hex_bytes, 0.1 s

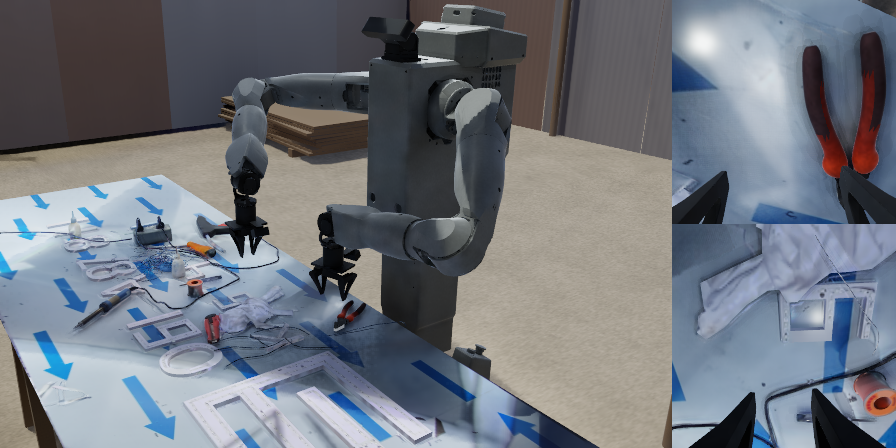R -253 737 1785, -1 100 -1, -85 -1 -53, 34. L -8 819 1687, 0 100 1, 82 1 -58, 69. Base. Head 0 54. Camera 877, 0 34 94, 100 0 0

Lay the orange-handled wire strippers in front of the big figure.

8008008008008008009FF7E086C8157E67FF7BE3B0800800800800800
